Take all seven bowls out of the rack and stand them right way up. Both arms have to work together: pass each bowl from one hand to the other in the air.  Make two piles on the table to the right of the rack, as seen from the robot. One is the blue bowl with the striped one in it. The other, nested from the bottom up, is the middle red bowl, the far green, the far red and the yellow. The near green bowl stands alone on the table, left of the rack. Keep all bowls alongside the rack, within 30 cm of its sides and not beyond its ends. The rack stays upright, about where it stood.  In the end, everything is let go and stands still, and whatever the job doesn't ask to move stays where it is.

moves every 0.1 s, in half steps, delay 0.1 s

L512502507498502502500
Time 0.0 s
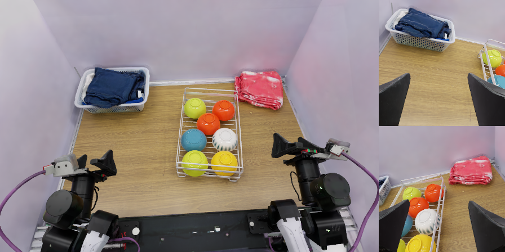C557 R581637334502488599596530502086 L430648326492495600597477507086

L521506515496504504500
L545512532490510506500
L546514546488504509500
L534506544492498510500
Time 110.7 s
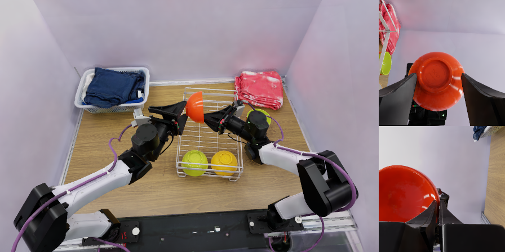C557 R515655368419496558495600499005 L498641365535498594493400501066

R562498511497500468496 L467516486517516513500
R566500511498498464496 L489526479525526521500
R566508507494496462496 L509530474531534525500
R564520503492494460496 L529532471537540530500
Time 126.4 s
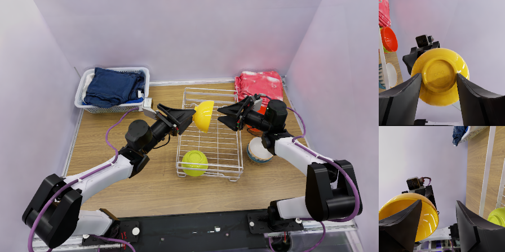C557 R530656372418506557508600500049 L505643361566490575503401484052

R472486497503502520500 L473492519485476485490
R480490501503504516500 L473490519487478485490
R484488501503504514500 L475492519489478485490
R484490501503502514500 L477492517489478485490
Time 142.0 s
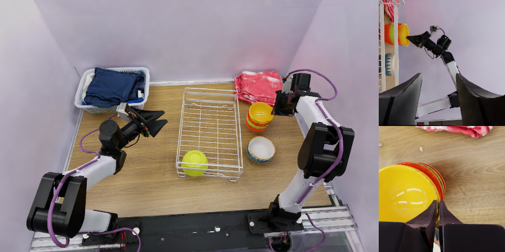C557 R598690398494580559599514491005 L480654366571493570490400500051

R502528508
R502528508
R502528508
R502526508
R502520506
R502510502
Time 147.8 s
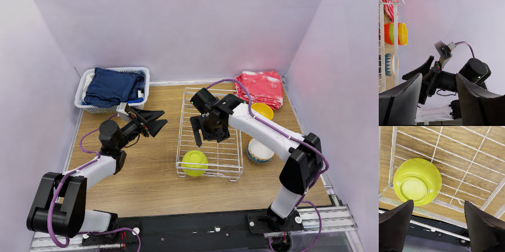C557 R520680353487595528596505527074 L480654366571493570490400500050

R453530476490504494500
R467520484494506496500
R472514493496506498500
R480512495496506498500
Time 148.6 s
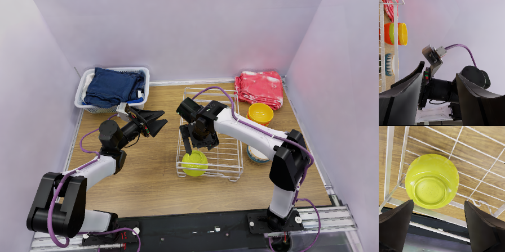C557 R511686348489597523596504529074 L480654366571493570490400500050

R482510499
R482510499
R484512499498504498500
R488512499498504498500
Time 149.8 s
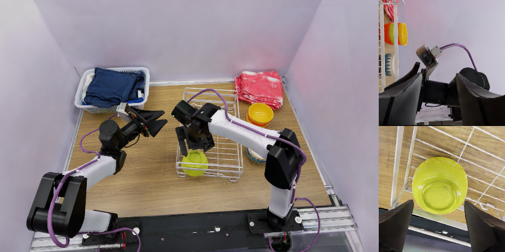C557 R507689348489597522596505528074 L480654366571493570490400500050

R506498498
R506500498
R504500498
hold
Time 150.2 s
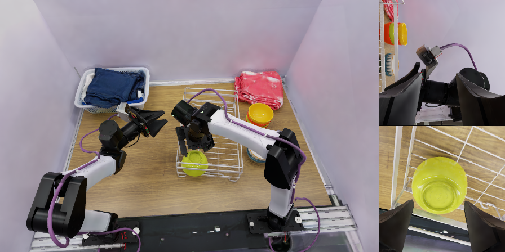C557 R508689348490597522596504527074 L480654366571493570490400500050

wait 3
R500504500
R500510498
R498518496
R498524494
R498530494
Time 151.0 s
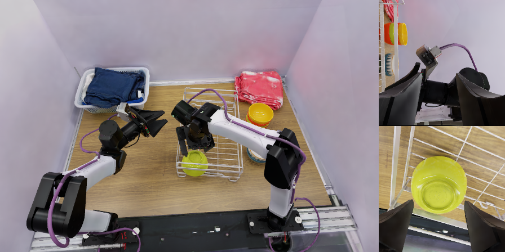C557 R508689348490597522596504527074 L480654367571493570490400500050

R500528494
R498524496
R498524496
R496526496
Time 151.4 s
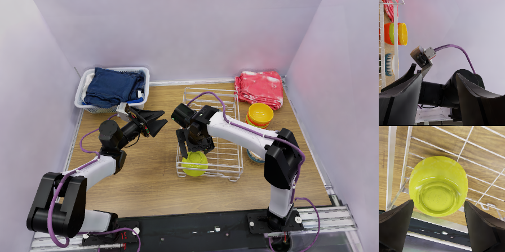C557 R508692347491597521596503527074 L480654367571493570490400500050

R498522496
R498518498
R498514500
R500512500
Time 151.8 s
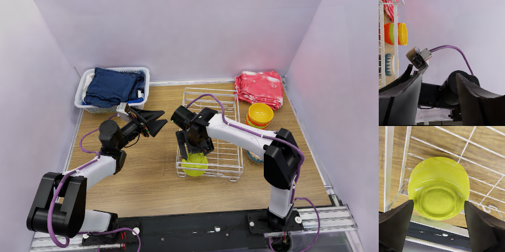C557 R508694346490597521596503527074 L480654366571493570490400500050

R500510498
R500510498
R500508498
hold
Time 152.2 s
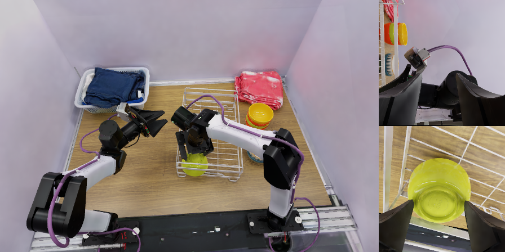C557 R507695346490597522596504527074 L480654367571493570490400500050

hold
hold
hold
hold
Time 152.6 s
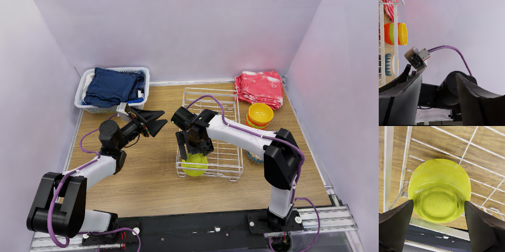C557 R507695346490597522596504527074 L480654367571493570490400500050

hold
R502502498498498498460 L498500498
R502502498498498498460 L494500498
R502502498498498498460 L494500498
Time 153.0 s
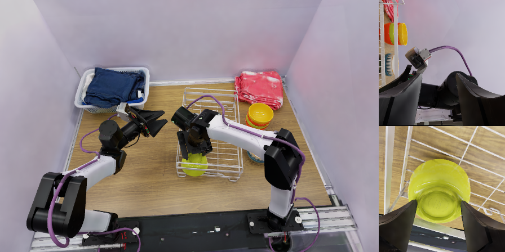C557 R507695347489597523596504527061 L480654367571493570490400500050

R502500498498498498460 L496500498
R502494506498498498460 L500500496
R501488514496498498460 L504500496
R503478526 L504500496
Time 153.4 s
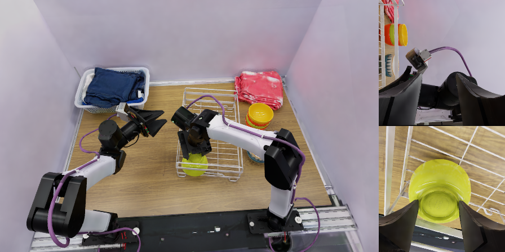C557 R507695347489597523596504527058 L479654367570493571490400500050

R502466540 L504500496
R504450548 L504500496
R508436550 L504500496
R508418540500496504490 L504500496
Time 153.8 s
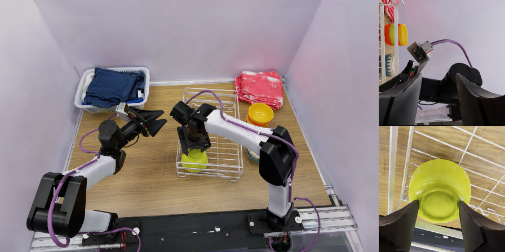C557 R507692352491597522597503526058 L479654367570493571490400500050

R509406526498496504490 L502500498
R507404514495496512490
R508404506493496518490
R508420502489498530490
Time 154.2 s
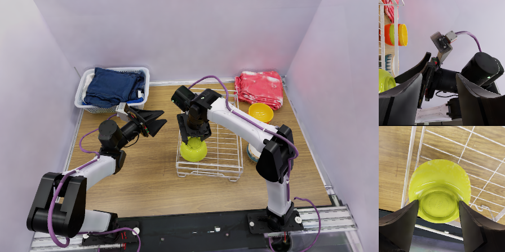C557 R506680357487596524597507525058 L479654367570493571490400500050

R506426502488500539490
R498428502492500552490
R492420502495500562490
R484414503499500568490
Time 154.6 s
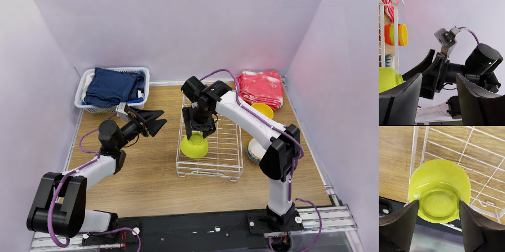C557 R509676358476596517596520520058 L479654367570493571490400500050

R473412513501500572490
R467416516501500574490
R465418518501500574490
R465414516500502576490
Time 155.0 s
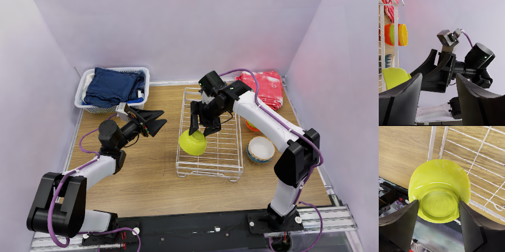C557 R509670358453587514588545515058 L479654367570493571490400500050

R465406518502502576490
R465398518504502578490
R465394520504502578490
R467394520506502578490
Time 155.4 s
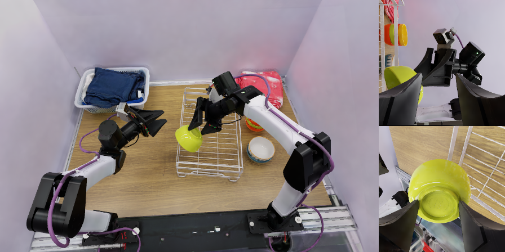C557 R508667360432572514573568507058 L479653367570493571490400500050

R469392521506500578490
R473388521506500580490
R475382521508500580490
R477380521510500579490
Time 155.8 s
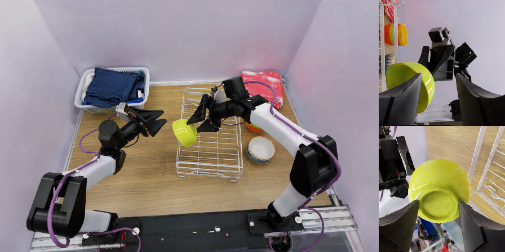C557 R505663363414548516548587497058 L479653367570493571490400500050

R481376519512500577490
R485382513517496563490
R491386512519496557490
R496390510520496551490
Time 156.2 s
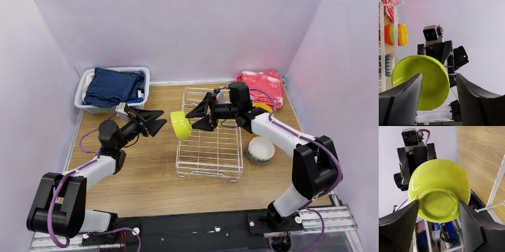C557 R502657366405526520525597492058 L479653367570493571490400500050

R498402508518496549490
R502414506516496539490
R502422508516498539490
R501432512514498537490
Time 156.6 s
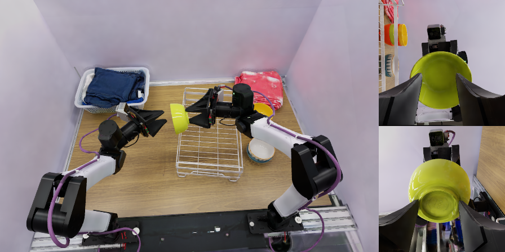C557 R501650367403509521507600494058 L479653367570493571490400500050

R503448512513498531490
R504454510511498525490
R506452506513498521490
R506454502515498515490
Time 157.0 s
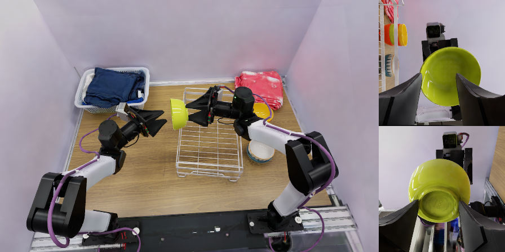C557 R500648368402499522497600492058 L479653367570493571490400500050

R506462502516498511490
R506470502514498509490
R506472502512498507490
R506476502512498505490
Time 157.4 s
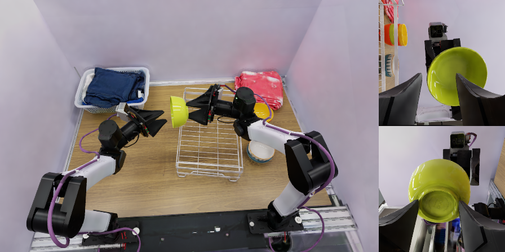C557 R500646368403496522494600494058 L479653367570493571490400500050

R504482502508498504490
R502484502506500502490
R500488502
R500490502
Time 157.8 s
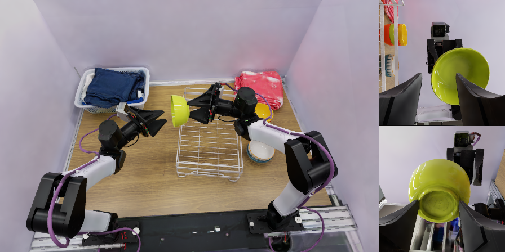C557 R501644368402493521493600497058 L479653367570493571490400500050

R500490502
R500492502
R500496502
hold
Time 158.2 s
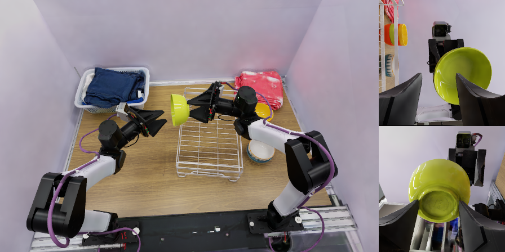C557 R501643368402493521492600498058 L479653367570493571490400500050

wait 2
L508500498
L514502497
L524502495
L528504495
L526506497
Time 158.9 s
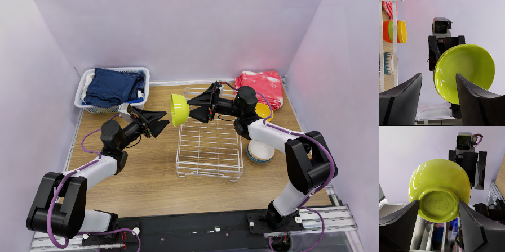C557 R501643368402493521492600498058 L483653365572493569490400500050

L516506501
L510506502
L510508504502494502500
L514508503
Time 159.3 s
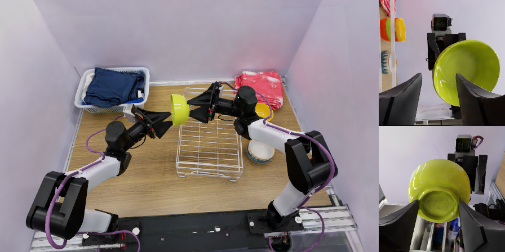C557 R501643368402493521492600497058 L486653365572493569490401500050

L516510501
L510510502
L506510504
L502512504
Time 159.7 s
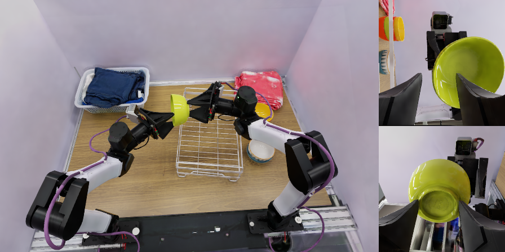C557 R501643368402493521492600497058 L488653364572493569489401500050

L502512504
L500512504
L500512504
L498512504
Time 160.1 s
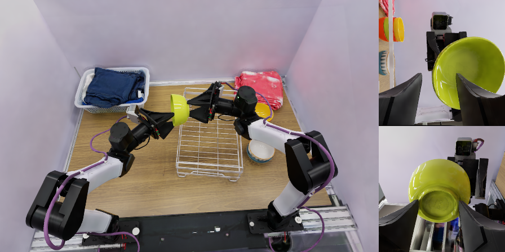C557 R501643368402493521492600497058 L489653364571493570489401500050

L500512504
L500512504
L500510504
L500508502
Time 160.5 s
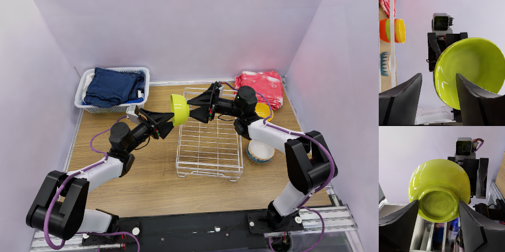C557 R501643368402493521492600497058 L489654364571493570491400500050

hold
hold
L500496500
hold
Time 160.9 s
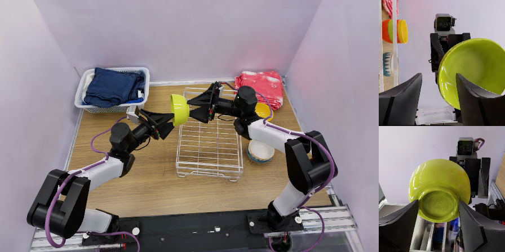C557 R501643368402493521492600497058 L489655364571493570491400499050

hold
hold
hold
L500500500498500500460
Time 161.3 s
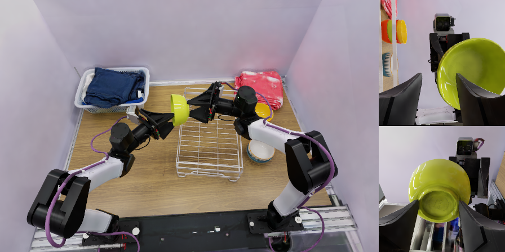C557 R501643368402493521492600497058 L489655364571493570491400499050

L500500500498500500460
L500500500498500500462
L500500500498500500488
L500498500500500498495
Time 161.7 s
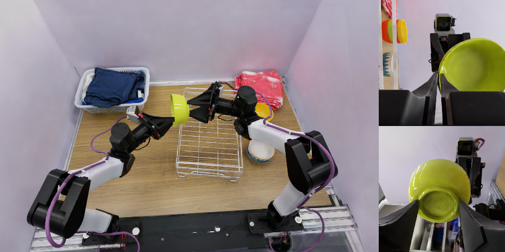C557 R501643368402493521492600498058 L489655364571493570491400499004

hold
hold
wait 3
R500500500500500500514
R500500500500500500514
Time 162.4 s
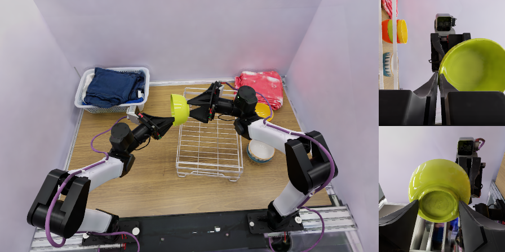C557 R501643368402493521492600498058 L489655364571493570491400499004

R500500500500500500513
hold
L500494500
R500504502 L500494500
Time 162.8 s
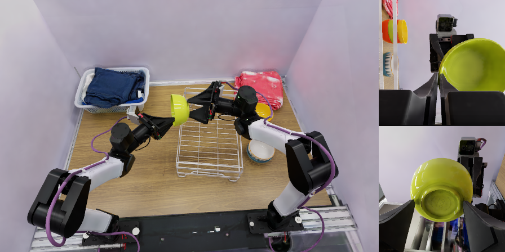C557 R501643368402493521492600498071 L489655365571493571491400500004

hold
R506504502 L498498500500502502497
R510504502 L494500500500502504497
R528506505 L486502501499504512497
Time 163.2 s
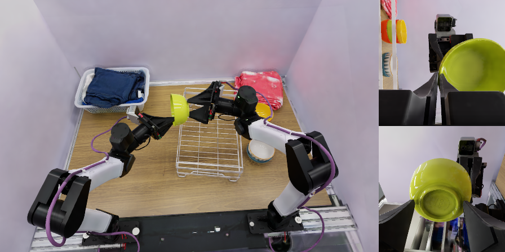C557 R501643369403493521492600498071 L489655365571493570491400499004

R544506504 L480504501501504520497
R566506497504504494500 L466508504503506530497
R581508490506508490500 L460500506506510538497
R585514478511514482500 L460498508508514542497
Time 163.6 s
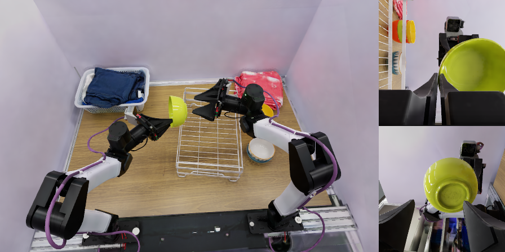C557 R509641371403492524492600501071 L485658365571500570498400503004

R583522474511520476500 L462502508510516545497
R573534473511526470514 L466514504506518546497
R565544475512530467514 L466524504504520548497
R561552481510534462510 L468526507504520548497
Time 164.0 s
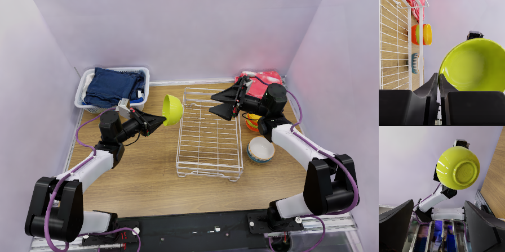C557 R522636367406495534501599515079 L479660368572512568517401500004

R561560487508538462500 L468528507504520548497
R562564491508542462500 L468540508500520548497
R564566491506542462500 L468548507498520548497
R564564493506544460500 L466546506498518548497
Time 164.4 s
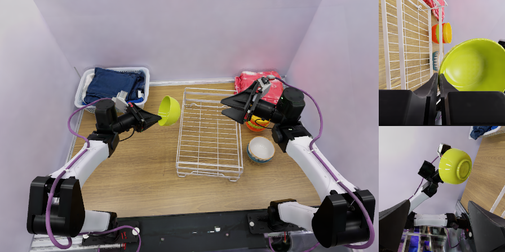C557 R532634362414502551518594528084 L474663372572526565538408496004

R566560493508544460500 L466544504500518548497
R566562493508544462500 L466540506500518548497
R568566493508544462500 L463542510500516548497
R570564493506544462500 L461544510500516548497
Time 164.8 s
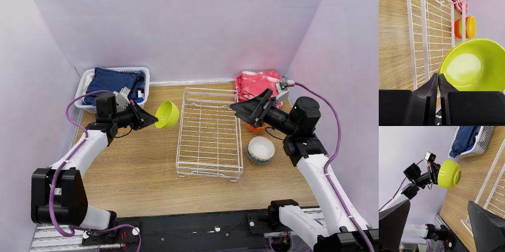C557 R541633358427506568538586534084 L471669374569541560556418492004

R570562495506544462500 L462546508500514548497
R572558495508544462500 L462544508500514548497
R572558495508544462500 L462542508500514546497
R574558495506546464500 L465540510500514546497
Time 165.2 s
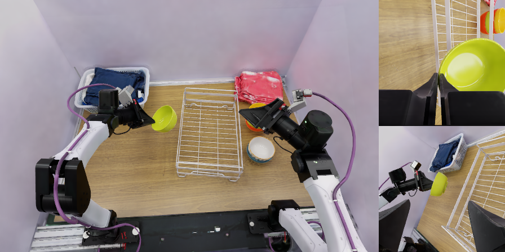C557 R551633354443505582558574535084 L466676377561555557572432488004

R574556495508546464500 L470540509500516546497
R576552496508546464500 L472540507500516548497
R576556498506546464500 L474540505500516548497
R578552496508548464500 L478540503500516546497
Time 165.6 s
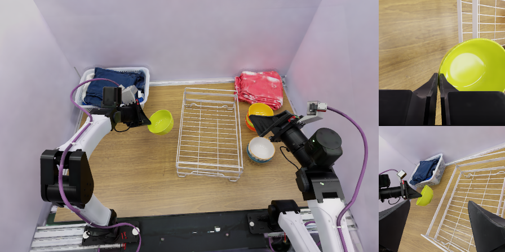C557 R560632349462499592574560531084 L461684380550567555585449485004

R578548496508548464500 L478540503500516546497
R574546495508546466500 L478542505500516544497
R566544497505540468500 L480542505500514540497
R554544503501534474500 L482532503499512532497
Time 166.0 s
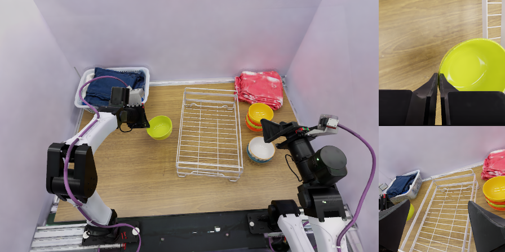C557 R571632344484490598588543518084 L459693381537577552593469479004

R544542506499528478500 L484526503499510524497
R534540510497522482500 L488518501499508518497
R528538509495518486500 L492514502499508514497
R524532509497514488500 L496514502499508512497
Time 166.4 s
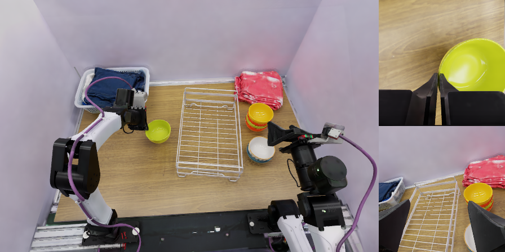C557 R577633342495487599593535509084 L457697382530580551595479477004

R518530511496512490500 L498514502500508510497
R515532513494510490500 L498516500500508506497
R513530513496510490500 L498516498500506506497
R511528513496508492500 L500514496498506504497
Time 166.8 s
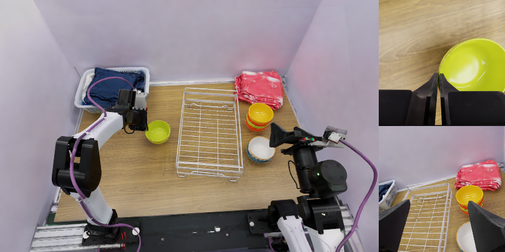C557 R579633341499485599595531505084 L456699383528581552595482476004

R507528514494506494500 L500516490496506504497
R503528516494504496500 L501516488494506502497
R501528518492502498500 L501514486494506502497
R499528516492502498500 L501512486494506502497
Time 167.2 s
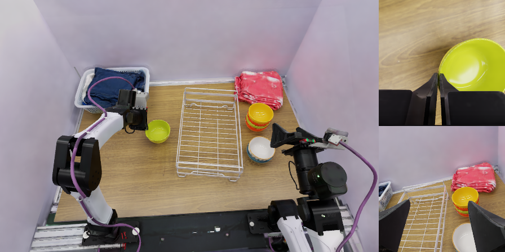C557 R580633341501484599595530504084 L456699384528580553595483476004

R499528516492500498500 L501512484494506502497
R499526516492500498500 L501512484494506502497
R499520512494500500500 L501512484494506502497
R500510510 L503508486494504502497
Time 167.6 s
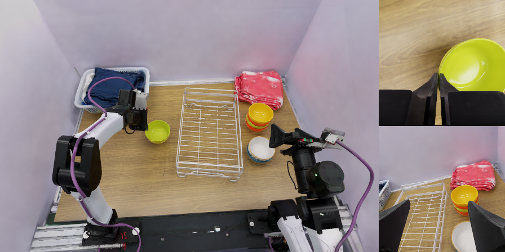C557 R580636342501486599596529503084 L456700384528580552595483475004

R500504504 L503506488
R500500502 L502504490
L502502492
L502500496
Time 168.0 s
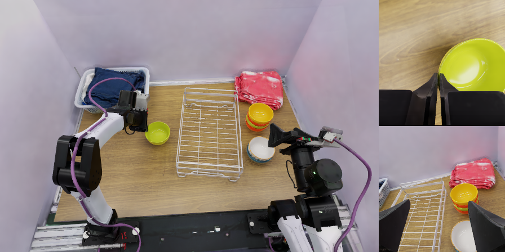C557 R580636343502487599596529502084 L456701382528582550595484474004

hold
L502496502
L502496502
L502496504
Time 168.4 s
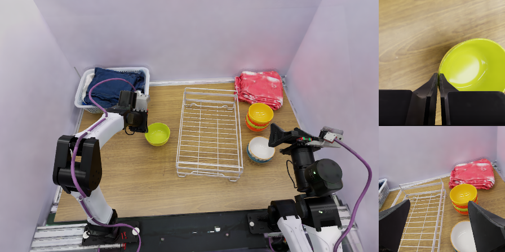C557 R580636343502487599596529502084 L456701382528582549595483474004

L502496504
L502496504
L502496504
L502496504
L500496504
L500496504
L500496504
L500496504
L500496504
L500502506
L500508506
L500518506
L500524508502500502497
L500526506
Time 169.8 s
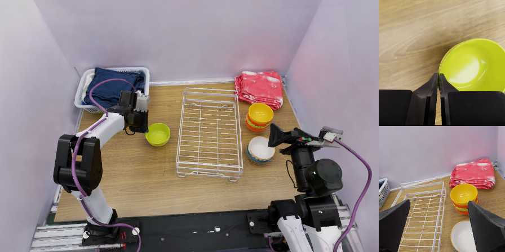C557 R580636343501487599596529502084 L456702382528583549595483474004

L498526502
L498526500
L496528496
L496532496
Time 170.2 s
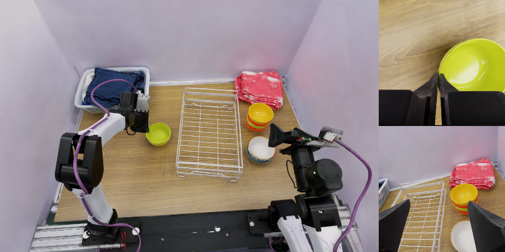C557 R580636343501487599596529502084 L457704384528582550595483474004

L496532494498500504497
L496528494
L496522494
L494518494
